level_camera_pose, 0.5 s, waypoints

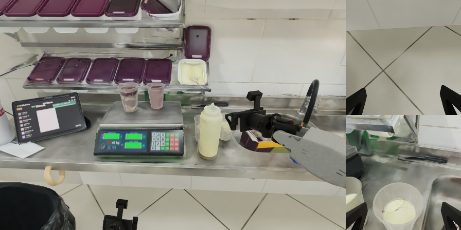R 257 329 595, -30 24 92, 95 0 31, 89. L -215 769 437, -4 64 77, 99 10 -3, 89. Base. Camera 466, 0 48 88, 100 0 0
R564582399470524592595500531089 L446692359496564577599510497089 B500500500

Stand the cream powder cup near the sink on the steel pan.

R561597401471527592595500530090
